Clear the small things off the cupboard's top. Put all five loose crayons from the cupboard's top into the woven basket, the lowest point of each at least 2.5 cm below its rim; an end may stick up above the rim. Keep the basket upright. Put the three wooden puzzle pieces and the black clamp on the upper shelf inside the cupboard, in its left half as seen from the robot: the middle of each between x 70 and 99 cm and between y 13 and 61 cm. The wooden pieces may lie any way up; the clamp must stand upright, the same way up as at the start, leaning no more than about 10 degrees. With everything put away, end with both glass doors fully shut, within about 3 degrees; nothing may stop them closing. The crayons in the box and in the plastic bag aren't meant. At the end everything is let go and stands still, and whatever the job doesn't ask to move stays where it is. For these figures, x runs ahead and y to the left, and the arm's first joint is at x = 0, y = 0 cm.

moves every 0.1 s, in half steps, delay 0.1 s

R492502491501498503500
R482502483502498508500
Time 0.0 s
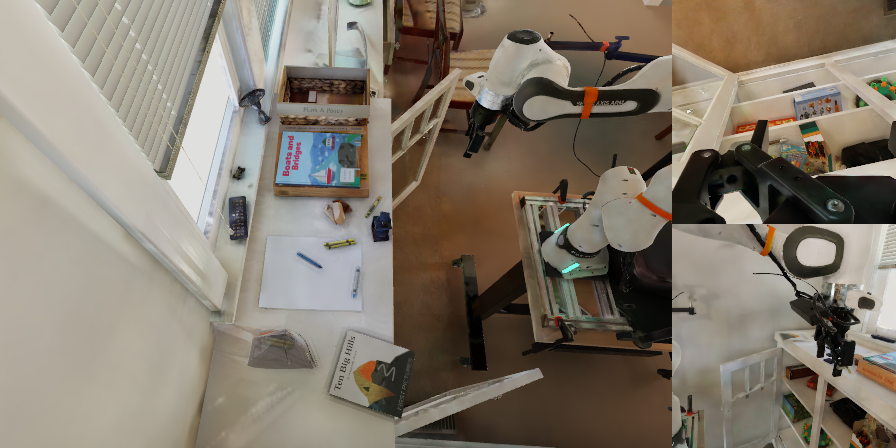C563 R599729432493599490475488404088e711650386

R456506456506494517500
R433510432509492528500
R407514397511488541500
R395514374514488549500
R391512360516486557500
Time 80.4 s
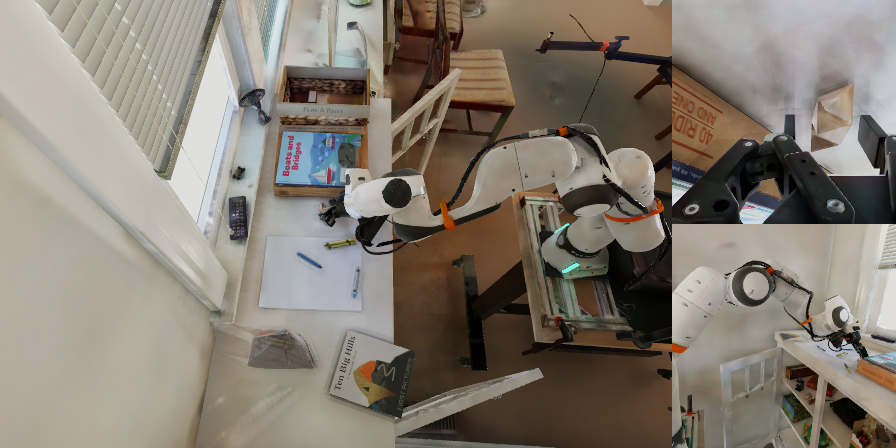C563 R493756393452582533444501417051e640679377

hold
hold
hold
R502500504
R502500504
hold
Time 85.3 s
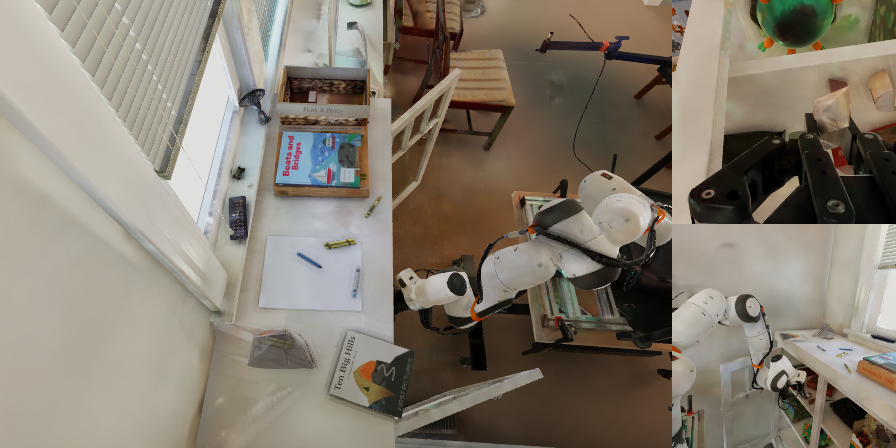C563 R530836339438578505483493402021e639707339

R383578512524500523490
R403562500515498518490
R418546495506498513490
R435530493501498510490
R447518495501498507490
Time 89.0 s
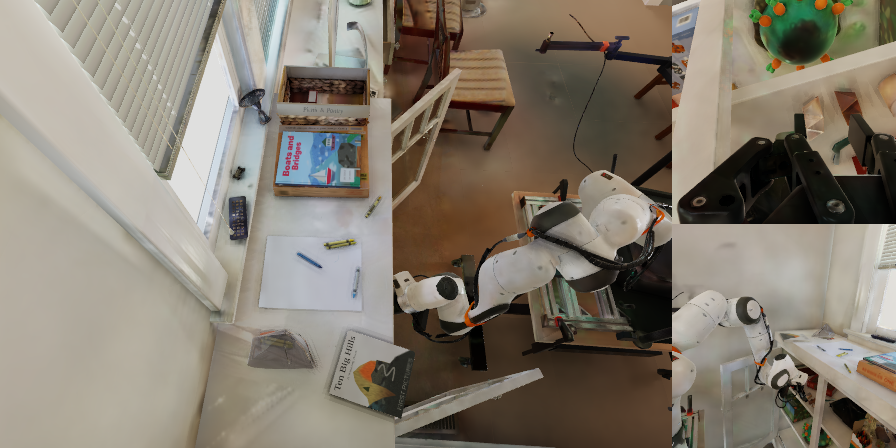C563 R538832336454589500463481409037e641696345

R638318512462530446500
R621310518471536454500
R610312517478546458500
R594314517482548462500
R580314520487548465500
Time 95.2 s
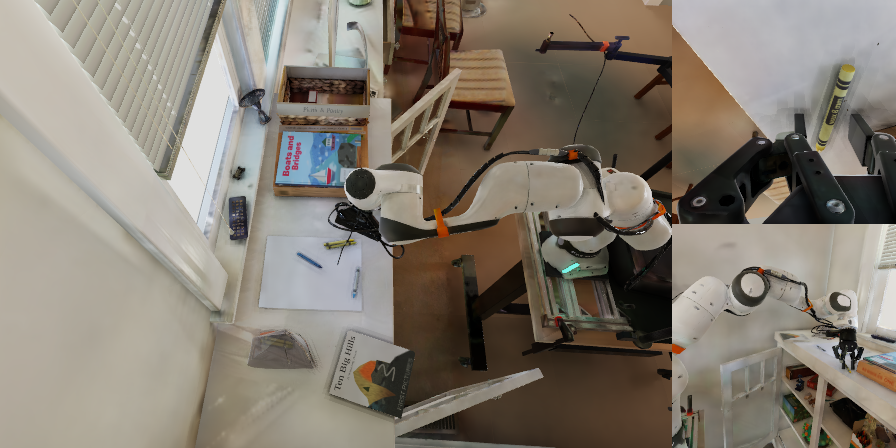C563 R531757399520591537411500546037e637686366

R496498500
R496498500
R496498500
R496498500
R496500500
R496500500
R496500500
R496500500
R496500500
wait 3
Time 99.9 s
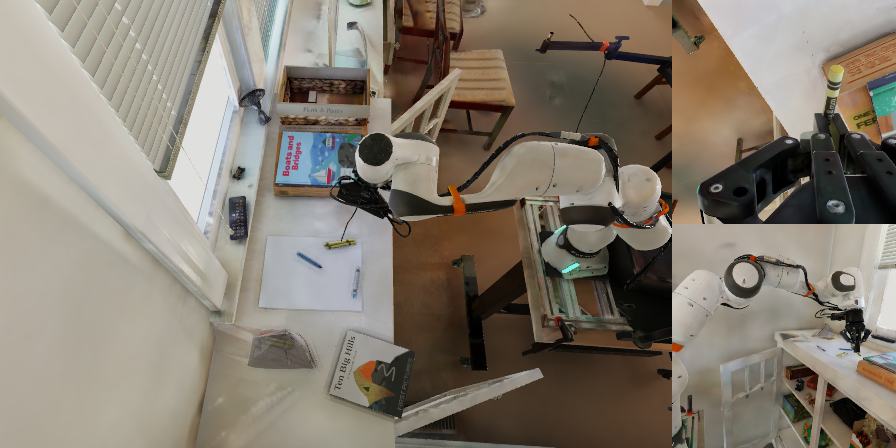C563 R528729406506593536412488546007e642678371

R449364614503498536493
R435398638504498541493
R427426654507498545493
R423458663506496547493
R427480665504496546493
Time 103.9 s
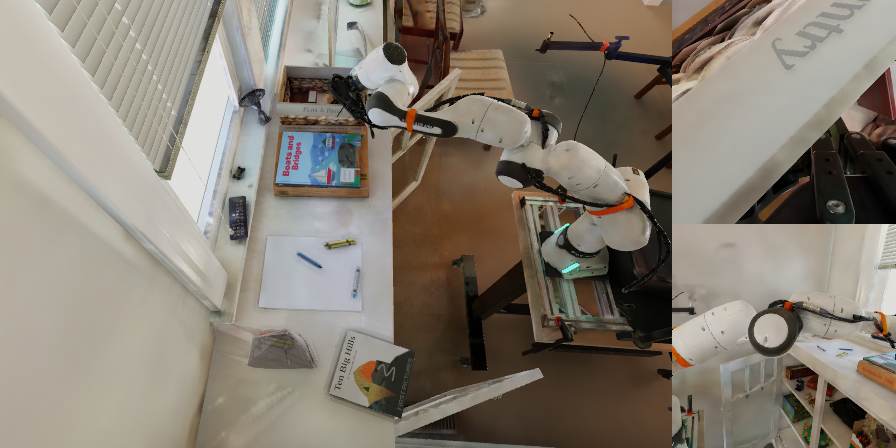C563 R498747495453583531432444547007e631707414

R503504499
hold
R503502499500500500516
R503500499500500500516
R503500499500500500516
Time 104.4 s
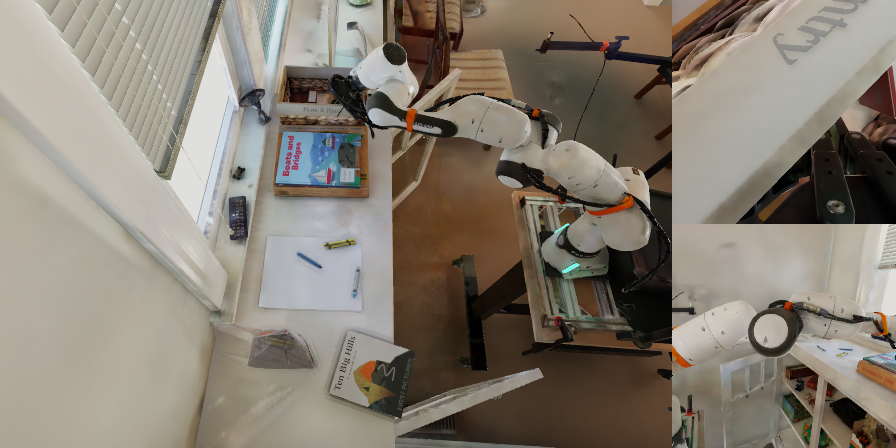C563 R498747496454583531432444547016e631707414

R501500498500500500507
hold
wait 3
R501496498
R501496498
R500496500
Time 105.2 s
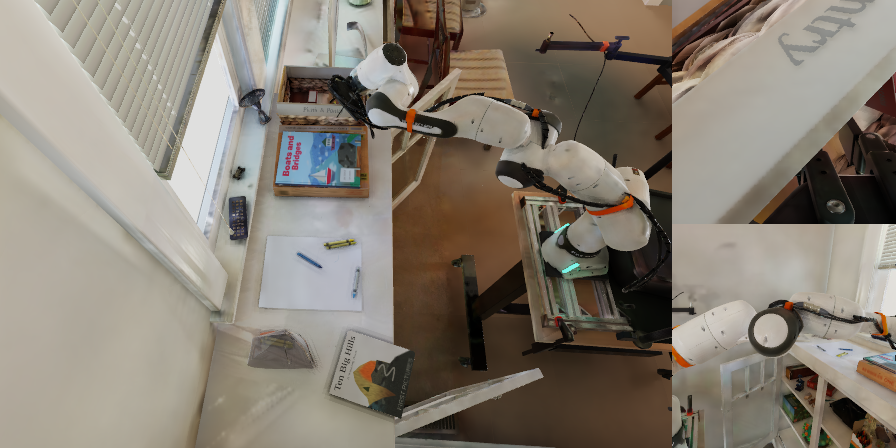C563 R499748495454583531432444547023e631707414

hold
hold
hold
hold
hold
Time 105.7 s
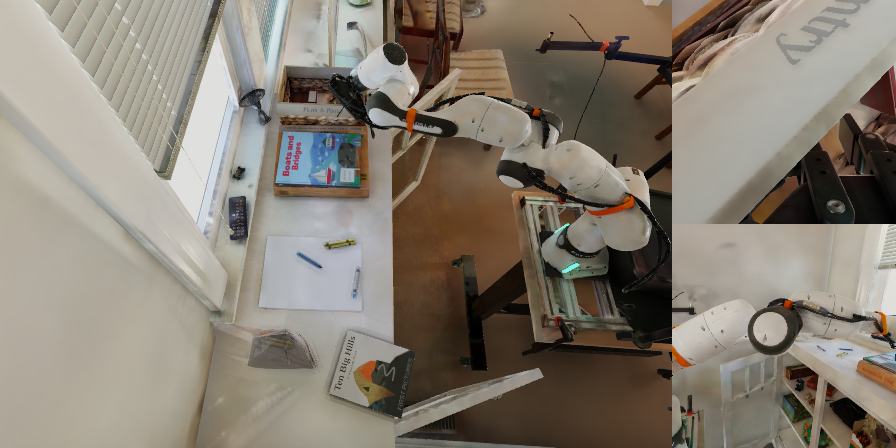C563 R499747496454583531432444547023e631706414

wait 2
R497488501501498503500
R496478502502498504500
R492446507506498510500
R488418509509498517500
R488382509511498520500
R491362508512498523500
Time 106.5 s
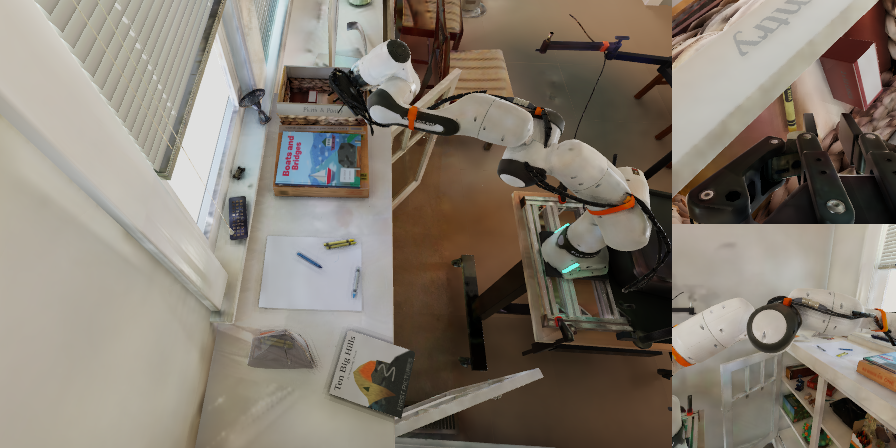C563 R496737497447577535437436544023e632703413

R496344495514496524500
R502336485515494522500
R507344451515474513500
R511354424517454503500
R513366399518442496500
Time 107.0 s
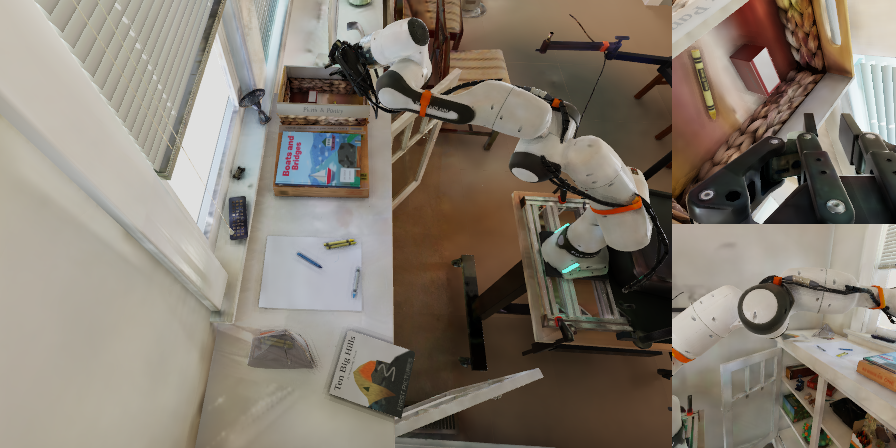C563 R494706493434565537443424532023e637692409

R517372385519436495500
R520380376518432492500
R522384372519430490500
R527396368520426489500
R528408369522424490500
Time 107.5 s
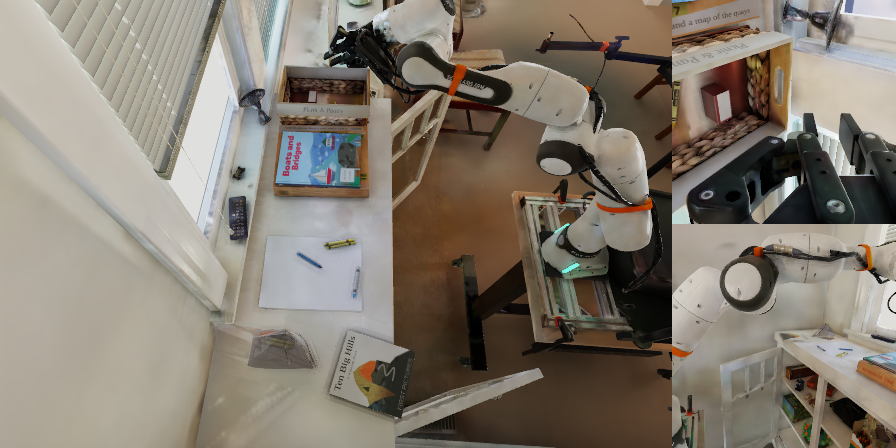C563 R495682470423562516436423496023e644679405

R527434368526424491500
R526454370526424494500
R525484379529424498500
R526506389532426500500
R531532396533426503500
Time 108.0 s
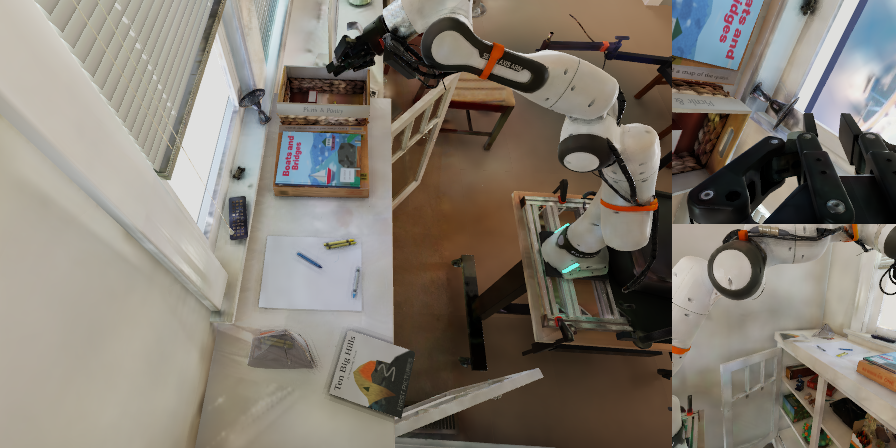C563 R497672442423563489448428454023e650672402

R536546396533428503500
R541566395533428503500
R544578394535428504500
R547588393535428504500
R549594394534428505500
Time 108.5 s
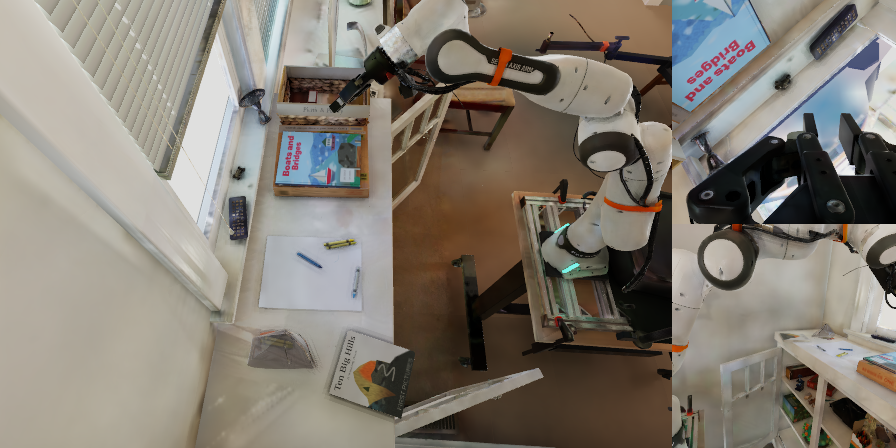C563 R500683418430565469479441422023e655667398

R548596396534428505500
R547596398534428505500
R544594398533428507500
R540592401533428507500
R537592402535428508500
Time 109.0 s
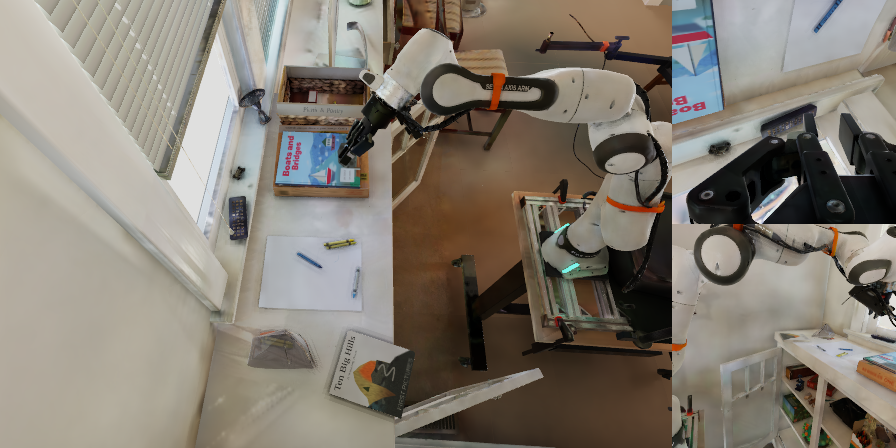C563 R506702392446570454521458412023e657664394

R534592404535430508500
R529592408536430509500
R525596411539430508500
R519598414539430508500
R515600417539430508500
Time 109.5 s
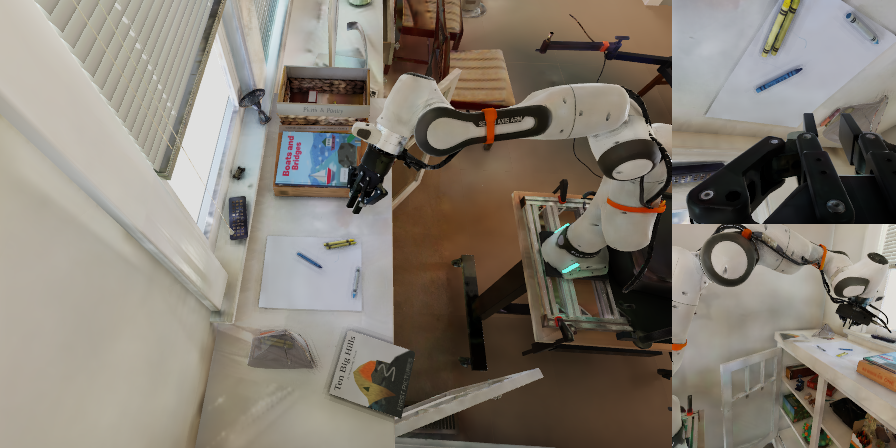C563 R513720367465578448562478425023e655665390

R510598418537430507500
R509598420536430509500
R503588430533436507500
R494578441530442508500
R487558465524454507500
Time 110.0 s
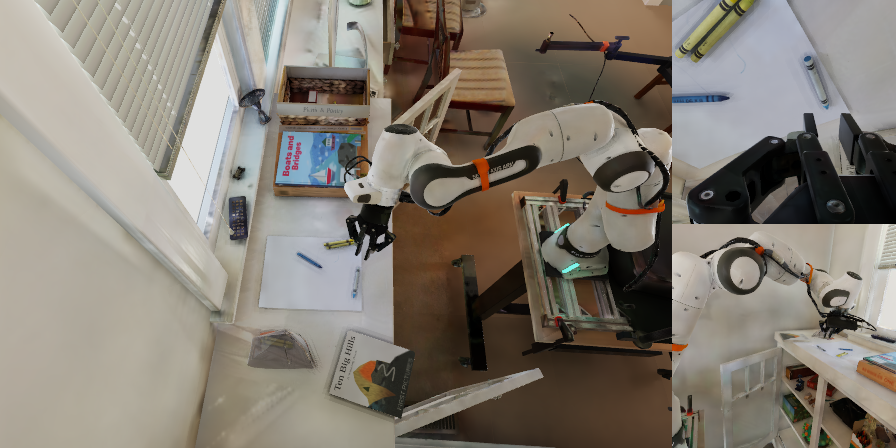C563 R519739343483587454590494456023e650669385

R478540485520464505500
R475524507514476503500
R472512521512484502500
R470506529508492502500
R471502532506494501500
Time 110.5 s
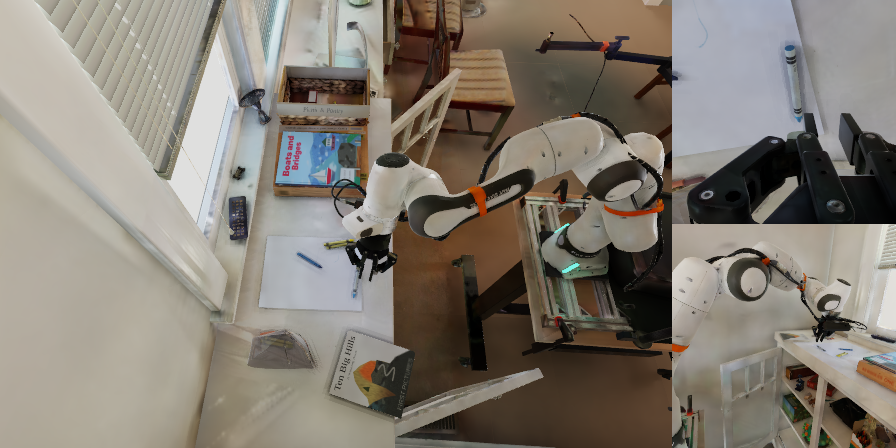C563 R520745336488590458596499472023e646672381

R471500534506498501500
R472498537
R472498537
R472498537
R472498537
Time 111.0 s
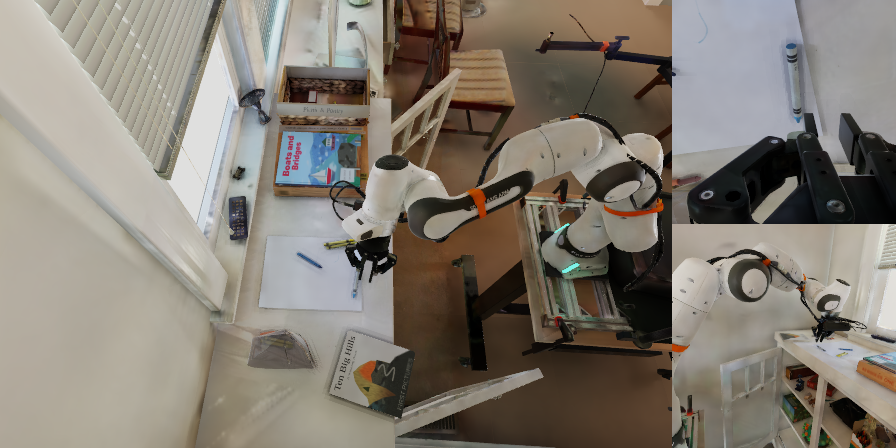C563 R520746336489591459597500474023e645673381

R471494534
R473486528
R477480517
R485480506
R494484499
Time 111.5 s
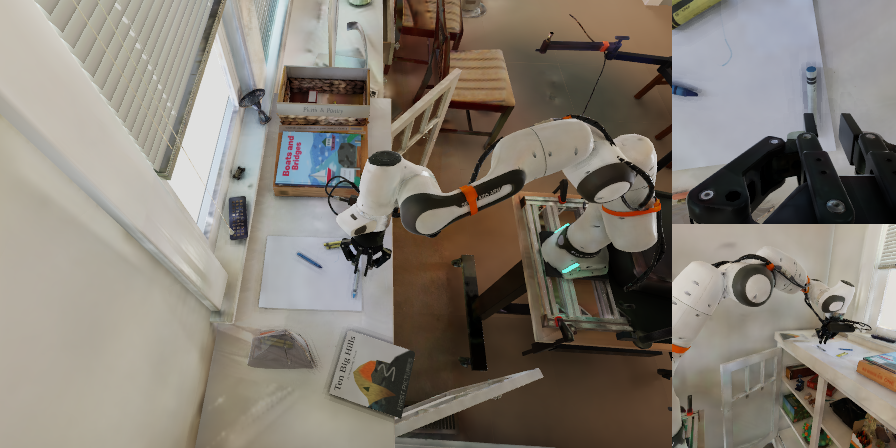C563 R517746341489591460596500473023e643675382

R500492496
R503498495
R505502496
R505502496
R505502496
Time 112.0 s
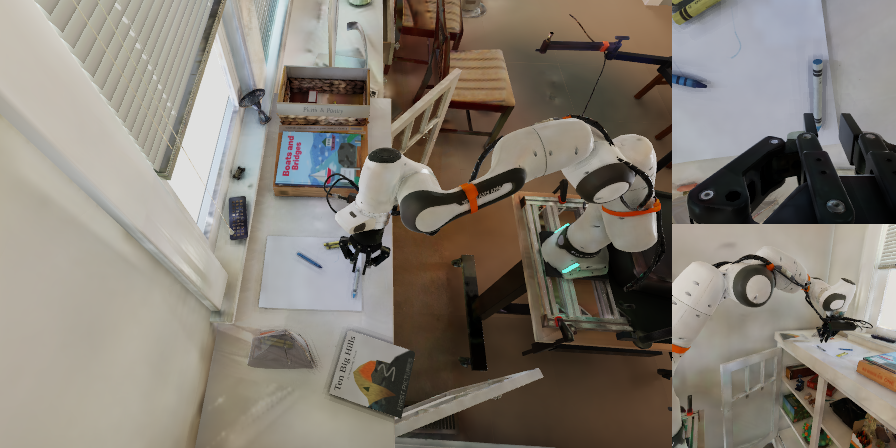C563 R516745340488591460596501474023e643675382

R504502498
R504502500
R503502502
R503502502
R503502502
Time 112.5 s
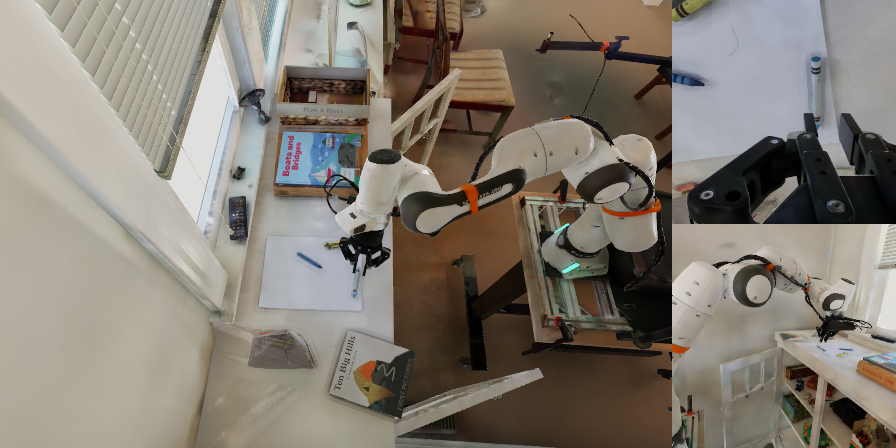C563 R516745340489591460596500473023e643675382

hold
hold
hold
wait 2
R498508496500498500512
R496518491500498500512
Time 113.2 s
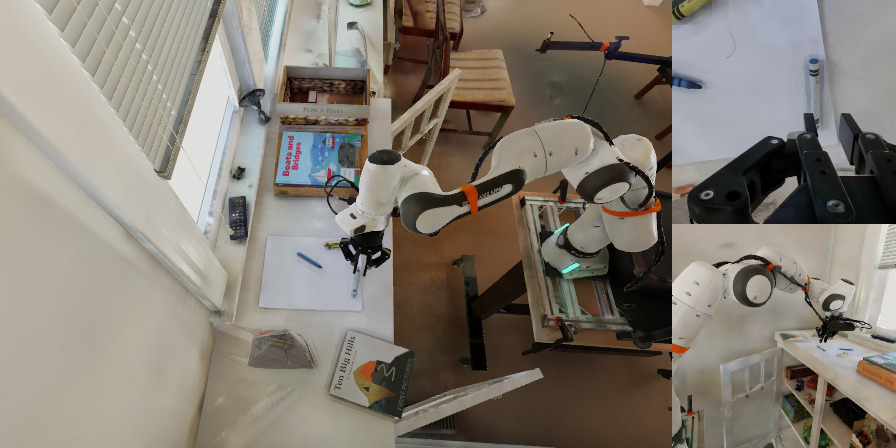C563 R517746340489591460596500473025e643676382

R492532482500496500510
R488546473499494502500
R483550470499494502500
R480550470498496503500
R480542475
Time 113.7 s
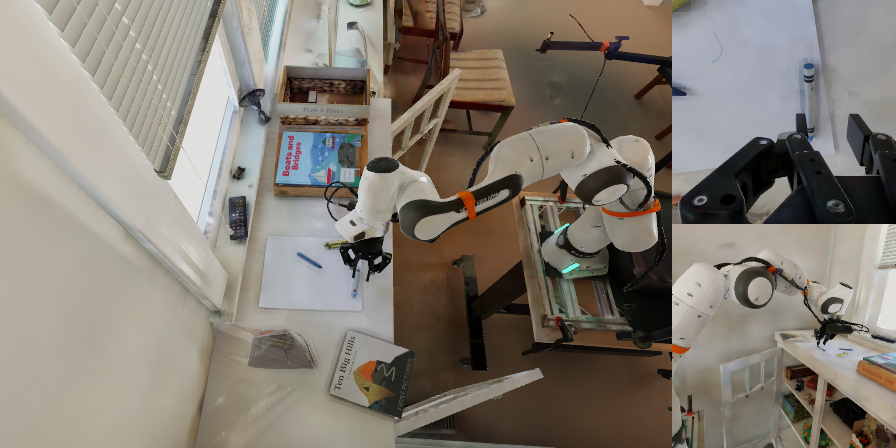C563 R517752337491591461597498475035e642677381

R481534480498496503500
R483524486
R482518487500496504500
R483512490499498506500
R483508490499498506500
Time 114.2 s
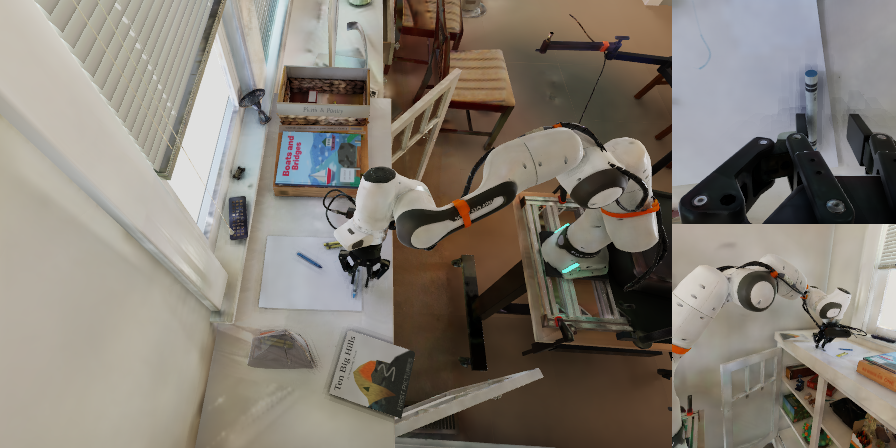C563 R517756335491592461597498475035e640679381

R484508491497498505500
R486508492
R486508492
R488506493
R490504494
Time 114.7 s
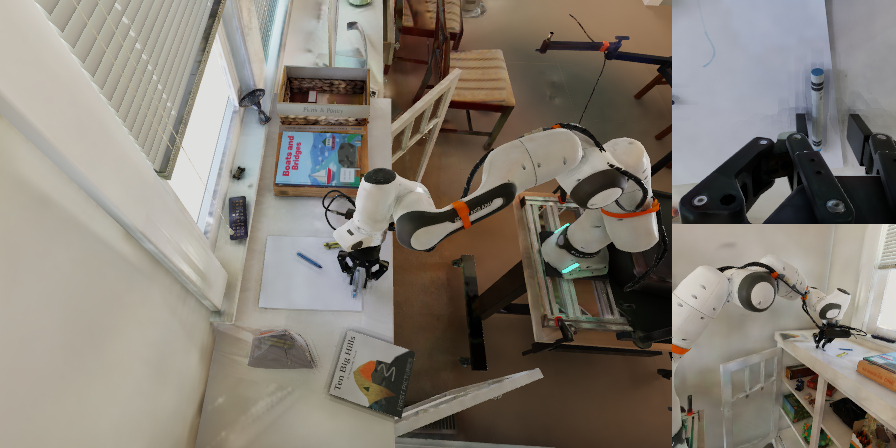C563 R516756335490591460597500475035e640679380

R493500496
R495498497
R497498498
R496498500
R496498500
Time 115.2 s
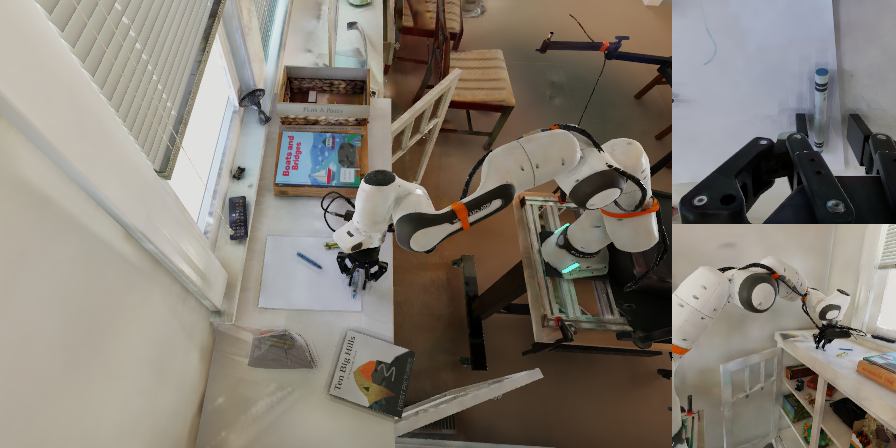C563 R515757334489591460597501476035e640679380

R497498498
hold
hold
hold
R503498499
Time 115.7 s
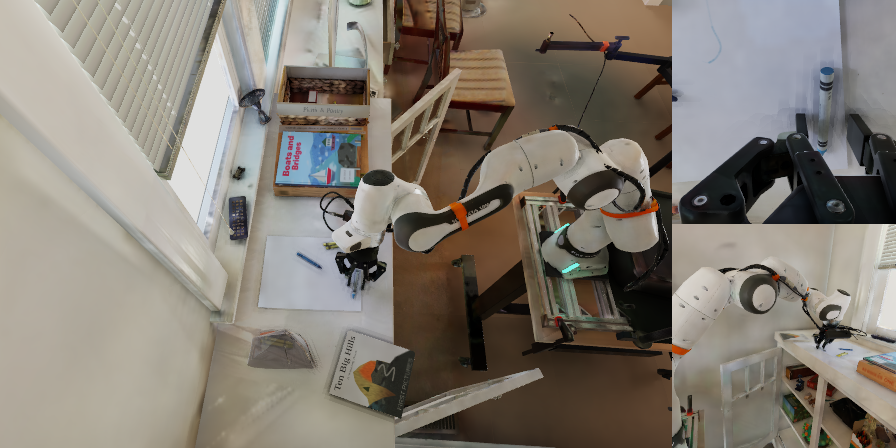C563 R514757334489591460597501476035e639680380

R504498500
R504498500
R504498500
R504498500
R504498500
R503498502
R503498502
R503498502
R504498500
R504498500
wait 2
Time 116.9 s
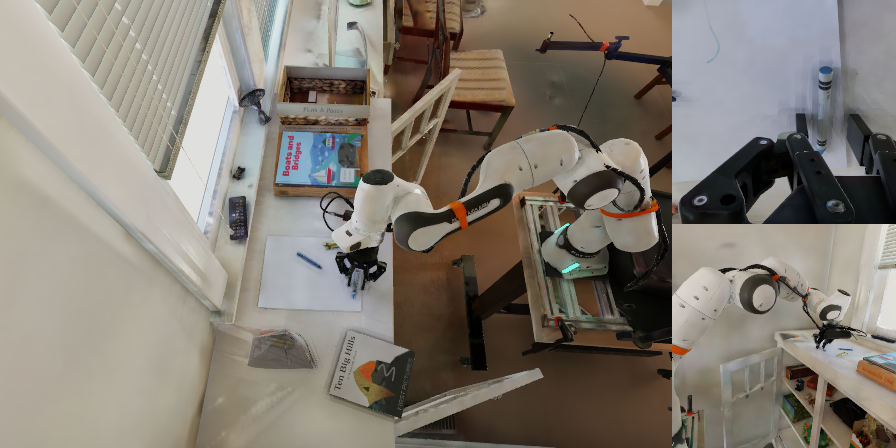C563 R515757334490591459597500476035e639680380

R502498501502500501466
R502498501502500501466
R502498501502500501468
R502500501500500500478
R502500501501500498488
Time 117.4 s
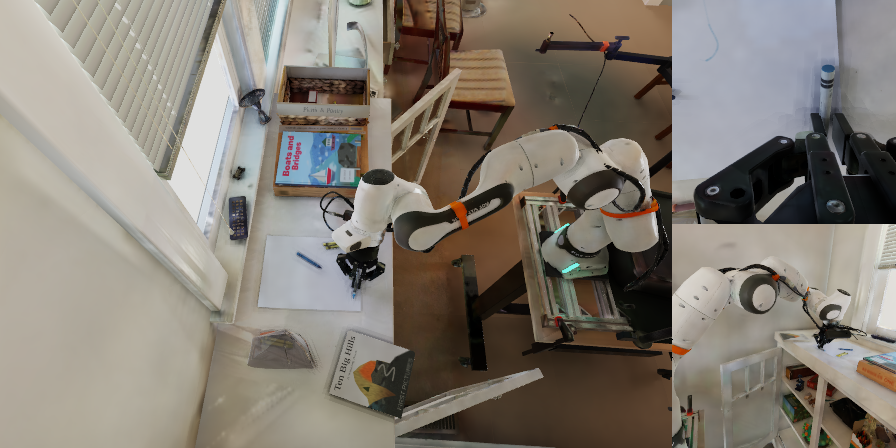C563 R515756334489591459597500476007e639680380

R502502501501500498493
R502502501500500500494
R499502502502500501494
hold
R502490501
R502478501
R497452521503502502494
R491430541505506503494
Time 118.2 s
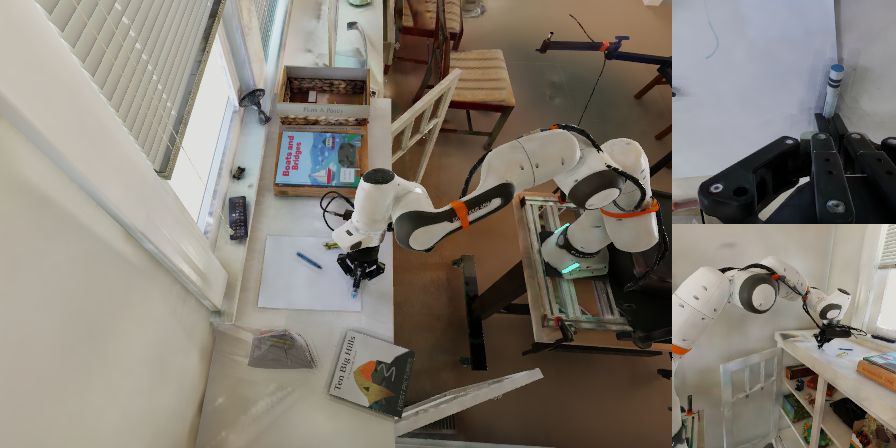C563 R515754334489591459597501476007e640679381

R475424589509512508494
R464426629513520510494
R455436656516524512494
R452444666516526512494
R453448664518526513494
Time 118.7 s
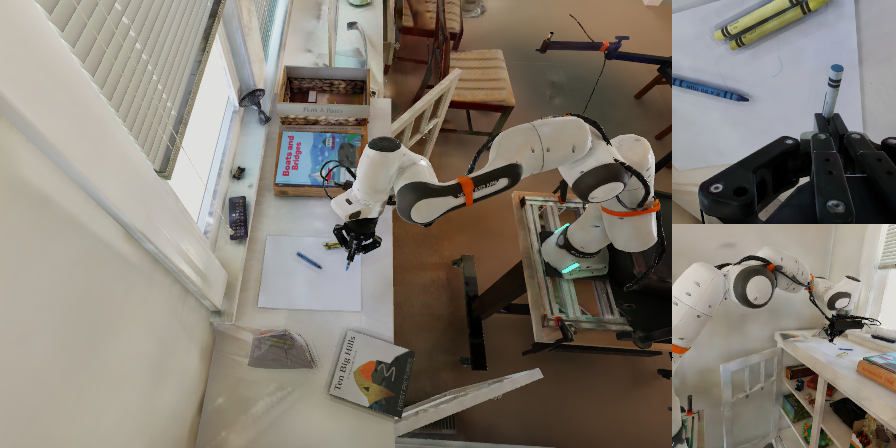C563 R509740355479592466594509468007e642676385

R452448661518526513494
R455448661518526513494
R457448662518526513494
R460452664518528513494
R464456666518528513494
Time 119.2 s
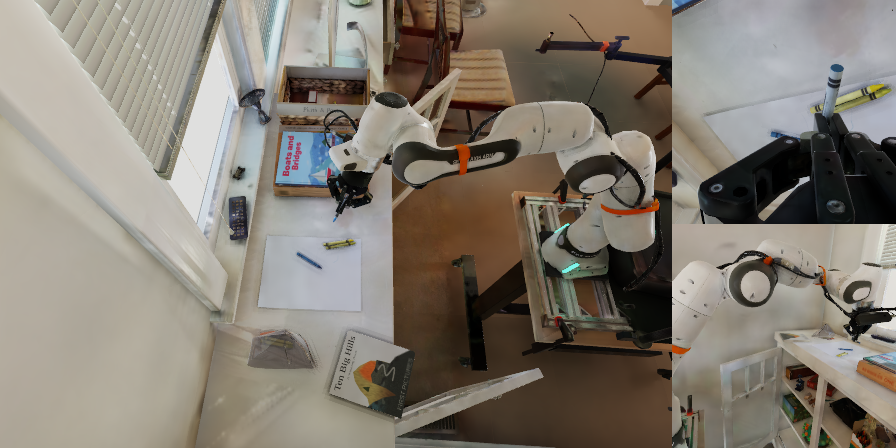C563 R502730386467592478588521457007e643676390

R467460668517530514494
R471464670519530515494
R471468672518532517494
R476470672520532518494
R482474674518532517494
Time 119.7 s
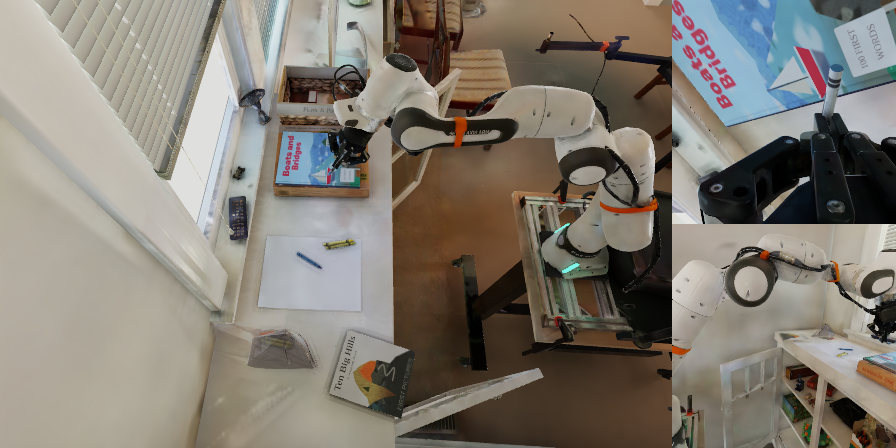C563 R500723419458590493578532446007e644676396

R486476674518530517494
R489476673518530517494
R491476674520530518494
R488478675520530518494
R488480675520530518494
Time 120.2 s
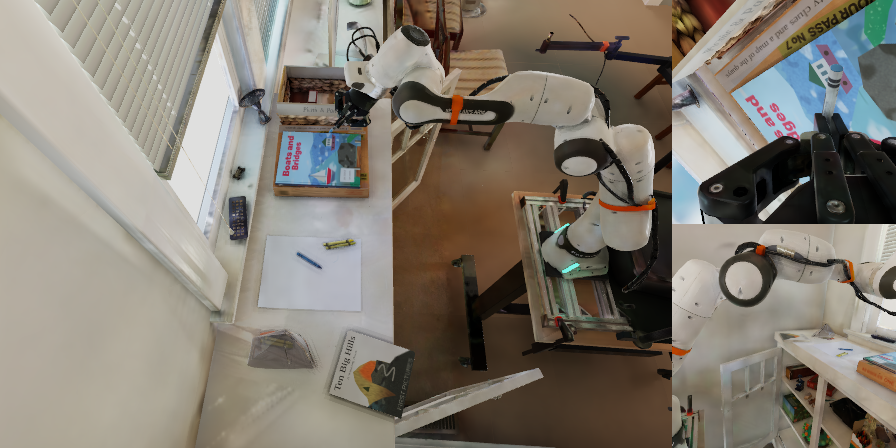C563 R503717452451586509565544438007e646677403

R485480676520530518494
R484480677520530518494
R479496667518528517494
R475512658518528517494
R465550627514520512494
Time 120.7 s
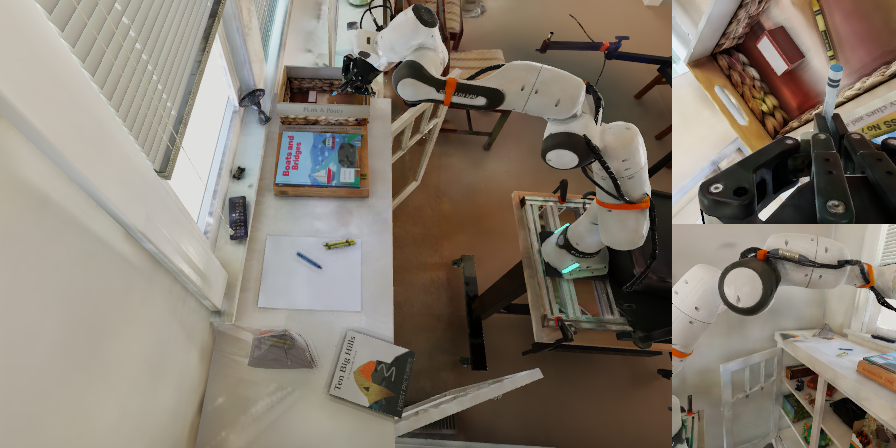C563 R506714484447581525552554434007e644683410

R456582597511514509494
R453604567508508507494
R451612550506506506494
R456606537504504505494
R461598533504504505494
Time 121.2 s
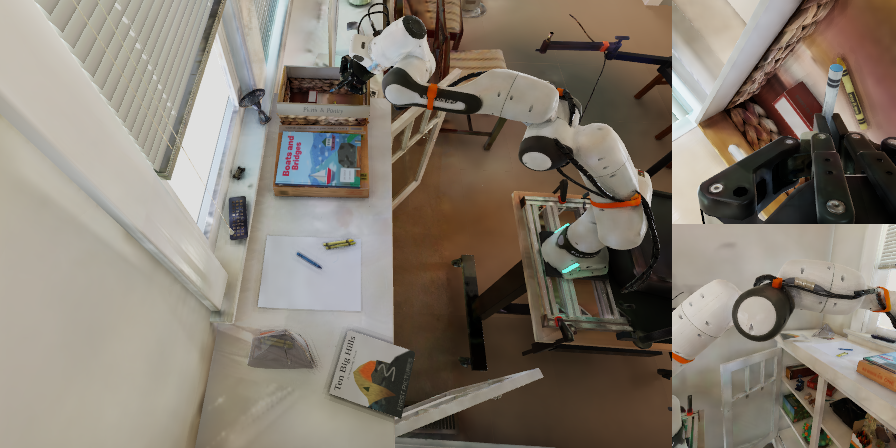C563 R503733497449581529549555432007e639694417

R466578527504502505494
R468564523503502506494
R471544518503502506494
R473530512503502506494
R474518509503500506494
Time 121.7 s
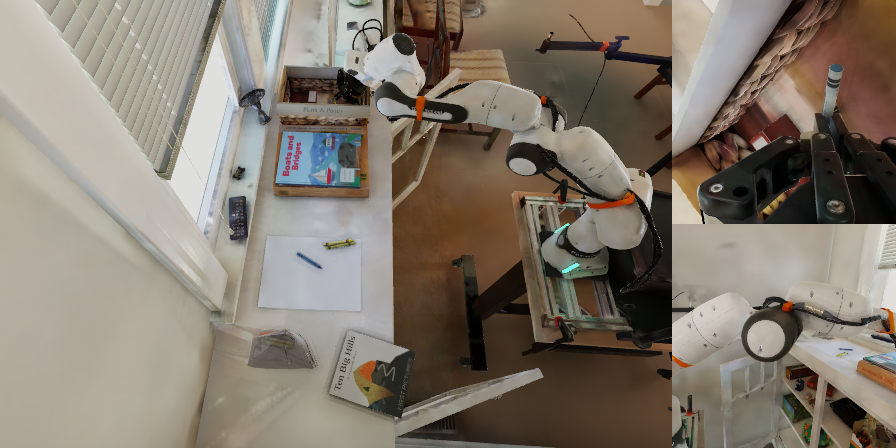C563 R501746501450582529549554432007e636703419

R476512505502500508494
R480508503503500506494
R480506503503500506494
R481504501503500506494
R479504500503500506494
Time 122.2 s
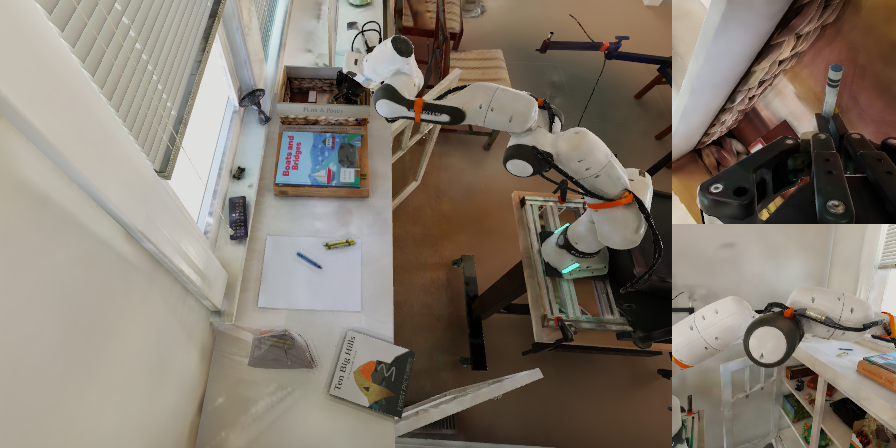C563 R501747501450581529549555432007e635705420

R481504501503500506494
R479504500503500506494
R483504502503500506494
R487504502
R494502503
hold
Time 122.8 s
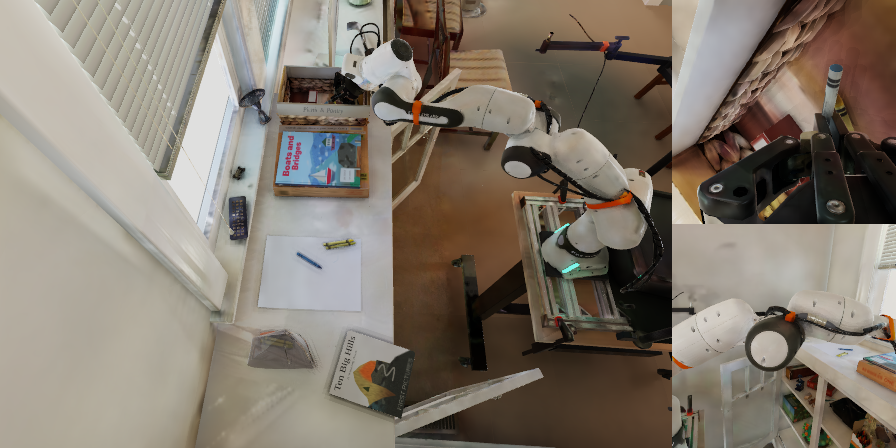C563 R498748501447579530547557433007e635707420

R502496501
R503496499
hold
hold
hold
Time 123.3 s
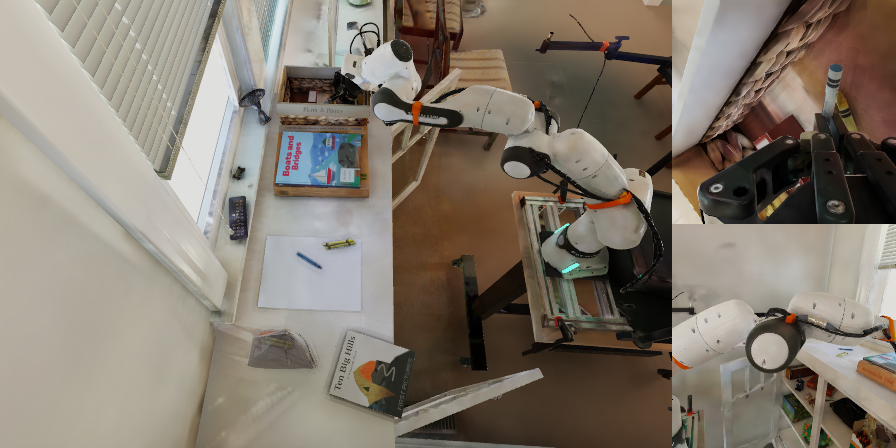C563 R498747502447579531547558433007e634708420

hold
hold
hold
hold
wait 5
R503500499498500499516
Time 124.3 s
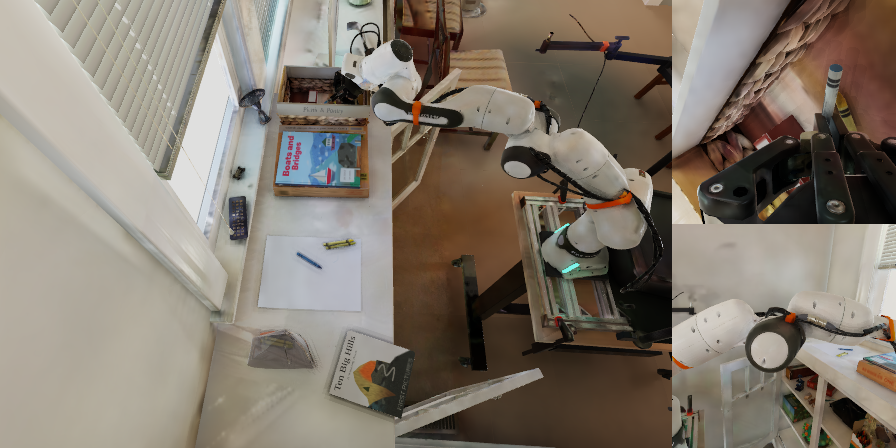C563 R498747502447579531547557433007e635707420

R501500498498500499516
R500500500498500499516
R500502500498500499507
hold
hold
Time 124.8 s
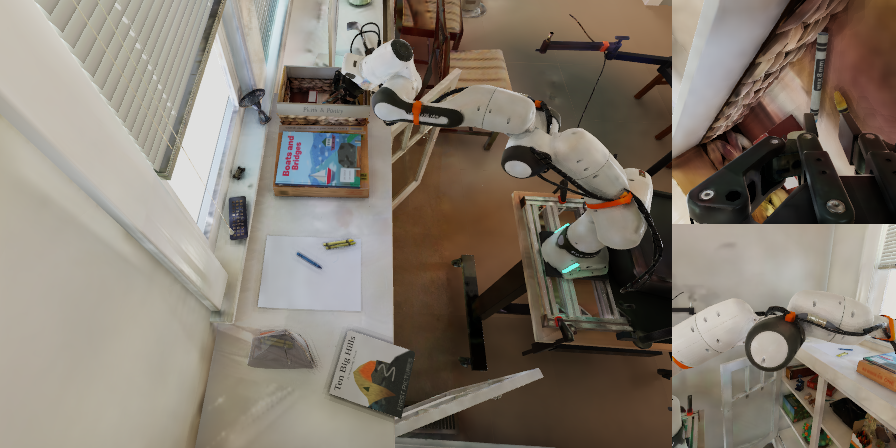C563 R498747502447579531547557433023e635707420

hold
hold
hold
hold
hold
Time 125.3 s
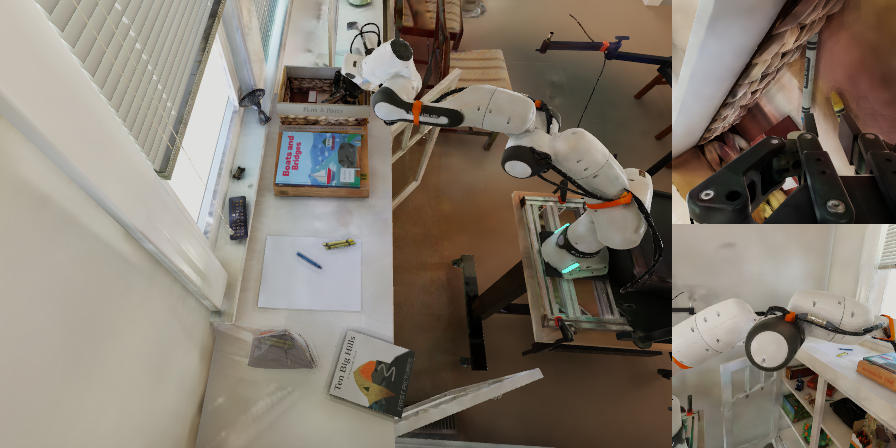C563 R499747501448580530547556432023e635707420

hold
R498502503
R498504503
R497504501
hold
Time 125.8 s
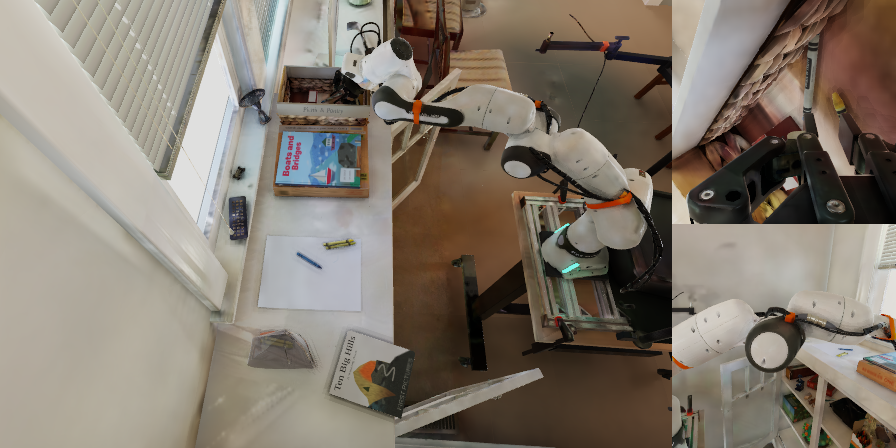C563 R499747502448580530547556432023e635707421

hold
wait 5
R499486497
R500474496
R503440486503500502500
R508412477e513442482
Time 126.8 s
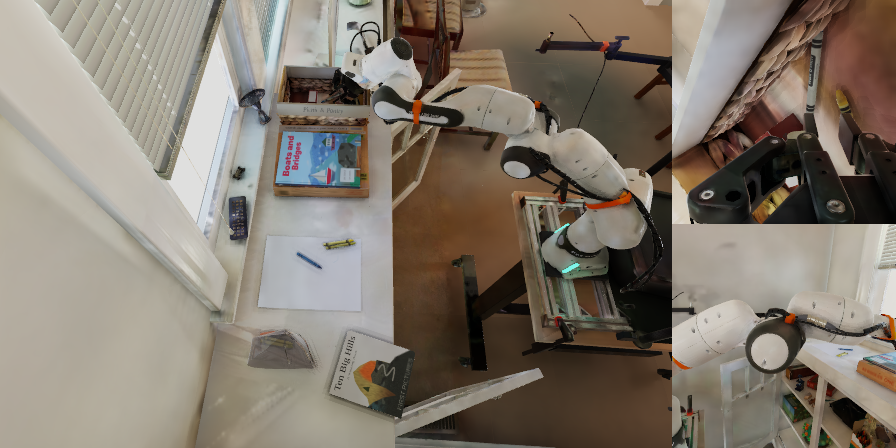C563 R498745502447579530547557433023e635706420

R515376465502500501500
R524352454502502501500
R533350429499502497500
R542358406496502495500
R543402371489504491500
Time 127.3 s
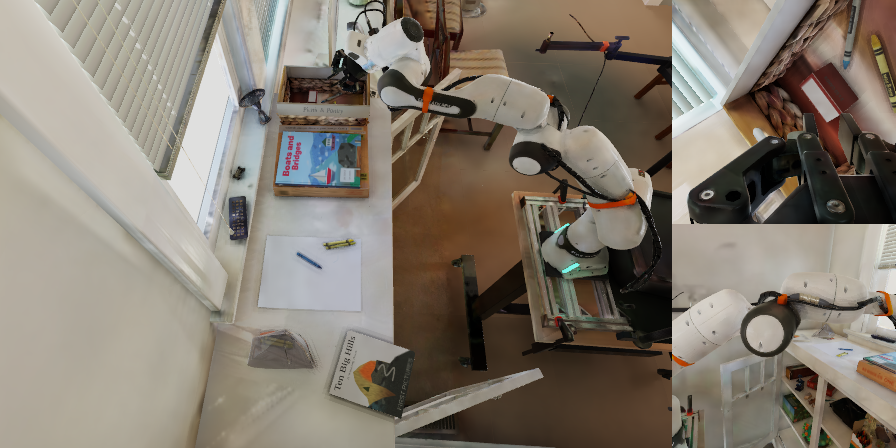C563 R497718494441575531543561434023e637696416

R545440344481506489500
R547478324477508487500
R548500318476510486500
R553516318476510486500
R556524320477510487500
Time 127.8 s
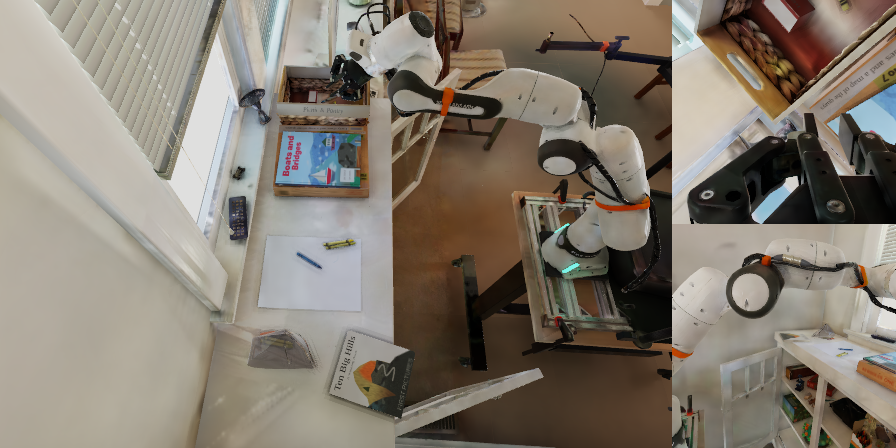C563 R496708462442578521542551425023e643680404

R559538327477512487500
R560546329477512487500
R558556333476516486500
R555564338475520488500
R551572341475522488500
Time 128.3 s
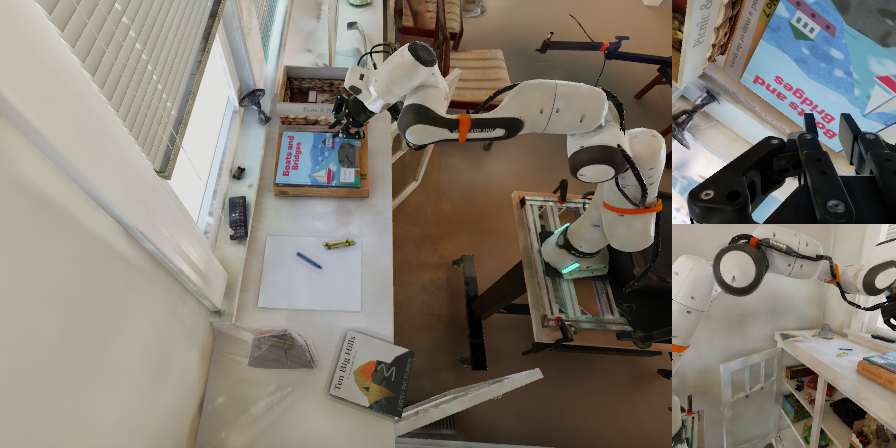C563 R499715427447584510539535415023e649670392

R549576344476522489500
R546580347478522490500
R544582350480522491500
R542584354480520491500
R541582355479520493500
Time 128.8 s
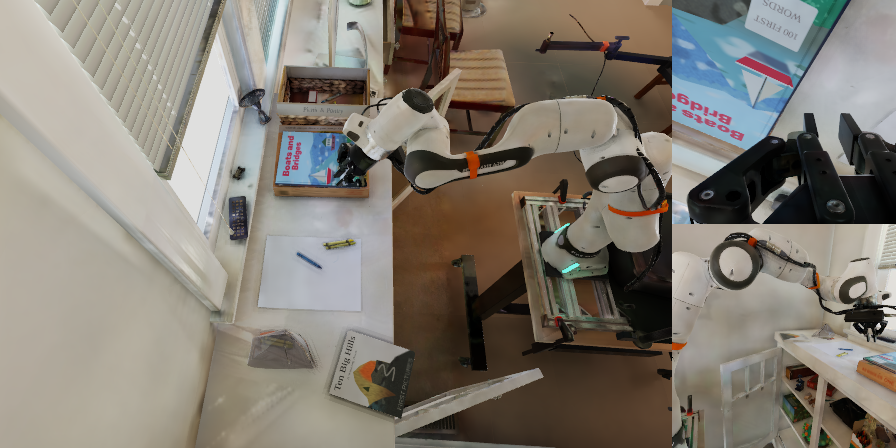C563 R502730395454589501530516406023e651668384

R538576368481520494500
R537568378481518494500
R532554408485516494500
R526542430489512496500
R519530458491510500500
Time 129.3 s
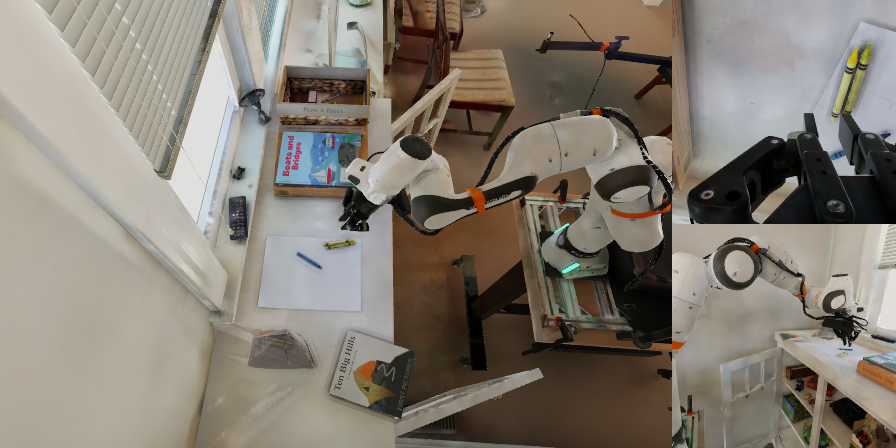C563 R506742371459591494522504403023e651668379

R514522476495508502500
R511516488496506500500
R511512493
R511510497
R510508499
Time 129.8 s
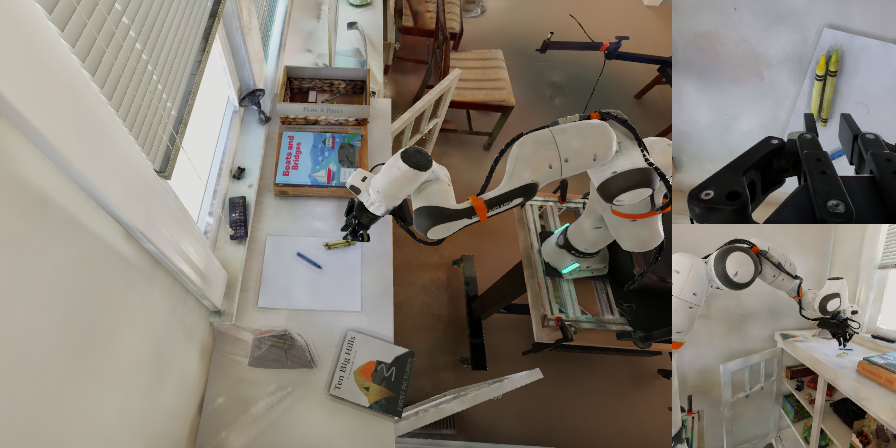C563 R507744367459591493520501402023e651668378

R509508500
R509506500
R509506500
R509506500
R509506500
R509504500
R508500502
